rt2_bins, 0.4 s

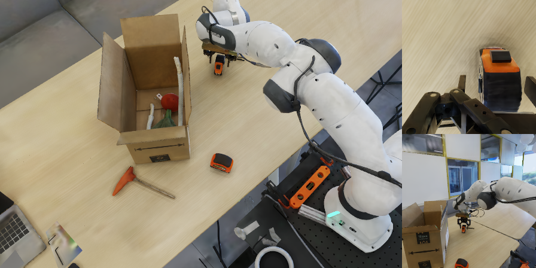R 736 -93 31, -8 12 -99, 81 58 0, 69. Camera 58 554 1228, 35 -28 -89, -64 -77 -1

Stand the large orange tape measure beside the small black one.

0 129 128 127 128 128 128 165
